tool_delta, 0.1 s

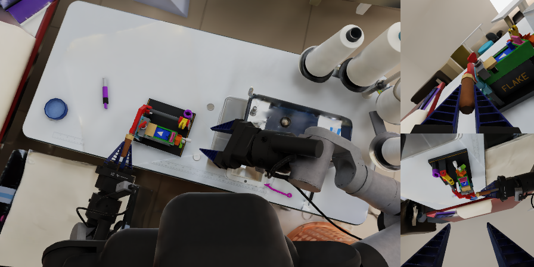R 22 875 144, -68 70 22, -45 -17 -87, 63. L -223 1034 152, 33 -1 94, 69 69 -24, 22. Camera 1159, 0 98 18, 100 0 0

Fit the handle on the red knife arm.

R500500500500500500501 L500502499500500505496
